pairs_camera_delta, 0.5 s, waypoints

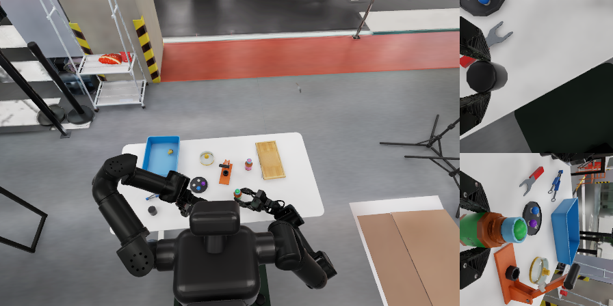R 40 235 1436, -79 -20 58, 49 -77 41, 44. L -213 303 1365, 5 53 85, -40 79 -47, 42. Camera 1405, 1 -54 -84

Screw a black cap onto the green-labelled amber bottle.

R: position x=-26 y=-37 z=+9 rotation rx=+10.8 ry=+14.5 rz=+5.5 grip=-44 | L: position x=+33 y=-43 z=-14 rotation rx=-0.6 ry=-6.1 rz=-31.7 grip=-42
